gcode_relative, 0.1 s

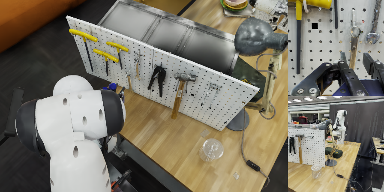R 441 431 165, 96 28 1, 28 -96 1, 34. Camera 136 -16 1057, 35 33 -88, 70 -72 1

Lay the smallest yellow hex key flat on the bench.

G91 G1 X-0.1 Y6.3 Z24.2 A-0.2 B0.3 C0.1 S33.7
